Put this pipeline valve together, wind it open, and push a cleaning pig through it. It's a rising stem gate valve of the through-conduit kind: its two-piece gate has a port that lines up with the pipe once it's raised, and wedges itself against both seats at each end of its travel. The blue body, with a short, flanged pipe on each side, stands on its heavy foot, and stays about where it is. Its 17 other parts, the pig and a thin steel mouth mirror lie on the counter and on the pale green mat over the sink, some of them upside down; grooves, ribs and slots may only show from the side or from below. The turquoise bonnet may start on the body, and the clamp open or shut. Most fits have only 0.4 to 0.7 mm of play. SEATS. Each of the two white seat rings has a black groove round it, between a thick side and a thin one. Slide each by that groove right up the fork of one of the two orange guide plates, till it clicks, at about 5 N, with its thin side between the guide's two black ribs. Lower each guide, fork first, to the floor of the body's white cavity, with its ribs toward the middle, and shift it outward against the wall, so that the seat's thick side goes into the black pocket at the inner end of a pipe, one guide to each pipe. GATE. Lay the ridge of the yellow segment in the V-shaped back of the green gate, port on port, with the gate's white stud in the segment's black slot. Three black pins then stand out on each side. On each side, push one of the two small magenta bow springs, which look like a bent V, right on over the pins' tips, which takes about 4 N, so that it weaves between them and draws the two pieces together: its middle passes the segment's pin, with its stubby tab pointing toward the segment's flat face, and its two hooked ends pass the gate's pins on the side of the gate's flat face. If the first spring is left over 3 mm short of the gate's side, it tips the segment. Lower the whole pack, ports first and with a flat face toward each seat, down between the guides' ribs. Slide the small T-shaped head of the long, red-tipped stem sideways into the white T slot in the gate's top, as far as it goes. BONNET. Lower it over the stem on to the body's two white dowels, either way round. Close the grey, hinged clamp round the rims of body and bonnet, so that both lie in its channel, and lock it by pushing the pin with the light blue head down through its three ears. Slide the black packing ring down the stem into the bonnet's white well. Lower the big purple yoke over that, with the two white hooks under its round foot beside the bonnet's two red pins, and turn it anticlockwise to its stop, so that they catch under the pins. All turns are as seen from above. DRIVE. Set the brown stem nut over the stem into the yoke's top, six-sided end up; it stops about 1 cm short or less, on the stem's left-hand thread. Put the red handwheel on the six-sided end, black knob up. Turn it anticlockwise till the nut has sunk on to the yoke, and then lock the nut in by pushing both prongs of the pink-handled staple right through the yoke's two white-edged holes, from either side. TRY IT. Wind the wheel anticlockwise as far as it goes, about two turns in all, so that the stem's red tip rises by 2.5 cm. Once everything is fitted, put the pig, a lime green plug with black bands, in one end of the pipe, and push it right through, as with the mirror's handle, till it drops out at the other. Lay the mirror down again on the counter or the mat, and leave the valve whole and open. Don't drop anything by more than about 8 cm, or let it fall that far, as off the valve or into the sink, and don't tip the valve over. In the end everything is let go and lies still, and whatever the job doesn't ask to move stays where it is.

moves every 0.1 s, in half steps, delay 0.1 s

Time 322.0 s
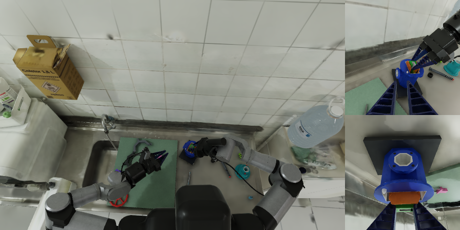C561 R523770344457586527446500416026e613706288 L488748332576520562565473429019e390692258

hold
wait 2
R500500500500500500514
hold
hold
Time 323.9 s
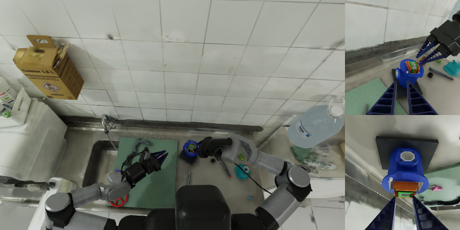C561 R529763341459587529456509411030e617700284 L488748332576520562565473429019e390692258

R527496487515470482500
R529498486515470482500
R529500486516472484500
R529504483513470483500
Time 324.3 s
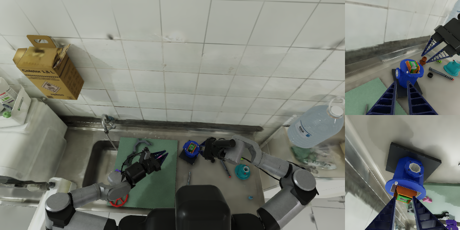C561 R535762339464588531479525405030e620697281 L488748332576520562565473429019e390692258

R530504485513470483500
R530506485513472483500
R531508482513470483500e514500480
R531508482513470483500e514502480
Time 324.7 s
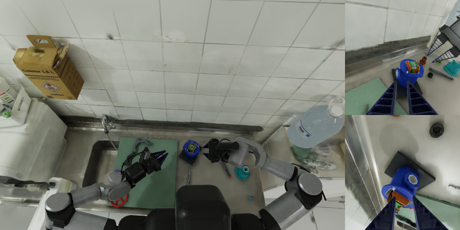C561 R542763336468589533505536407030e623695277 L488748332576520562565473429019e390692258

R530508485512470484500
R529508486511470482500
R528508484511470482500
R529510483511468482500
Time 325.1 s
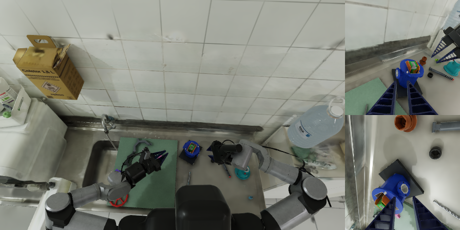C561 R548764333471589534531543415030e625694273 L488748332576520562565473429019e390692258

R530512485512470484500
R528514484512470484500
R528514484511468482500
R528514484509468483500
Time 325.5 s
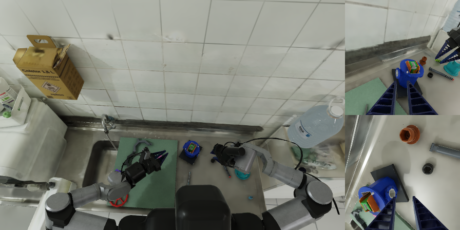C561 R554766331474590536556544430030e627692269 L488748332576520562565473429019e390692258

R529516486509470483500
R529518486508470482500
R526516485508468482500
R526516485509468483500
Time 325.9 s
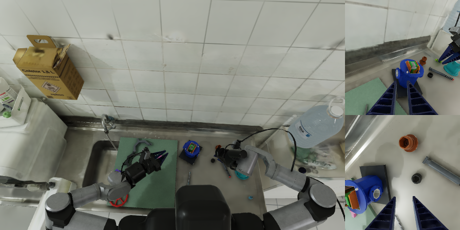C561 R560769328477590537576540449030e628690266 L488748332576520562565473429019e390692258

R526518485507468484500
R524520486506468483500
R524520489506468483500
R525520488506468483500
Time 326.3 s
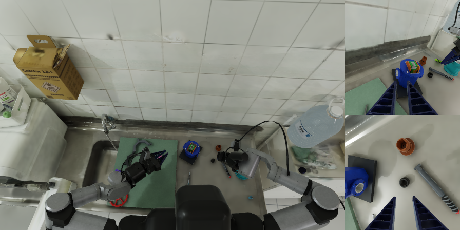C561 R565772326480591537591532472030e629689264 L488748332576520562565473429019e390692258

R525522488506470483500
R521522488504468484500
R519522489504466484500
R521522493504468484500
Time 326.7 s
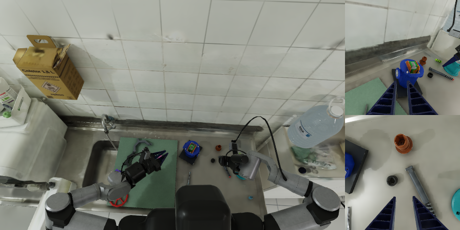C561 R569776324482591537598520497030e630689262 L488748332576520562565473429019e390692258

R519522489504468484500
R512514493501482490500
R508514493500484493500e503512498
R509516495501480490500
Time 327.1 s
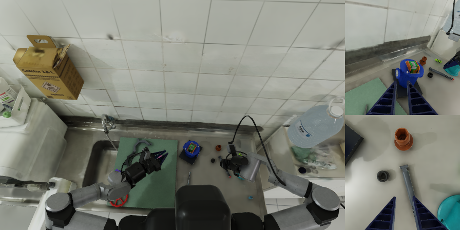C561 R572779323484592536598511516030e630690262 L488748332576520562565473429019e390692258

R510516494501482490500
R505508497501490495500
R504508495500490496500
R505510497501488495500
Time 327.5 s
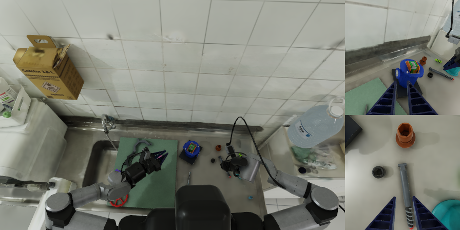C561 R573781323485592536596506526030e630691262 L488748332576520562565473429019e390692258

R508512498500488493500
R506512494500486493500
R505512497500486493500
R502508496501492497500
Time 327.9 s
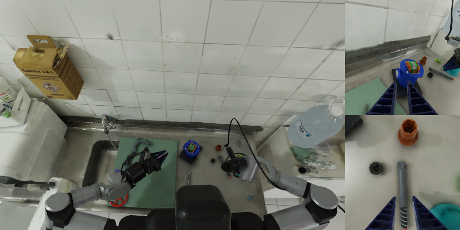C561 R575783322486592536593500536030e630692262 L488748332576520562565473429019e390692258

R501504497
hold
hold
hold
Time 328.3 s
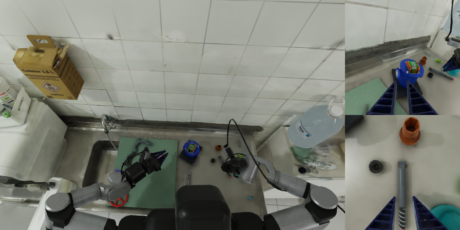C561 R575784322486592536593500536030e630693263 L488748332576520562565473429019e390692258

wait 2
R495512507497502499500
R491522512
R492520514500504500500
R496516509
R499516505
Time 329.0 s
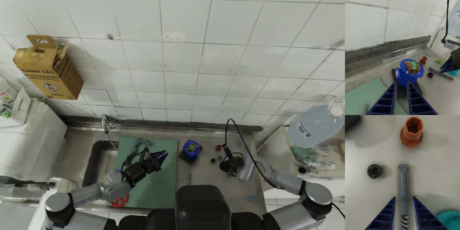C561 R573787324487593535594500535030e629696265 L488748332576520562565473429019e390692258

R500516504
R500512504
R498508504
R498508504
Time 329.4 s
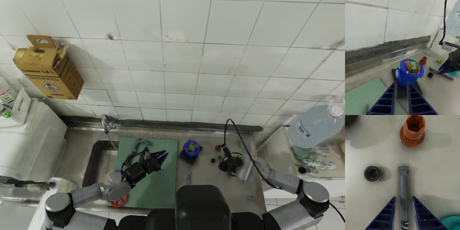C561 R573790325487593535594500535030e629698267 L488748332576520562565473429019e390692258

R500510504
R500510504
R499508503
hold
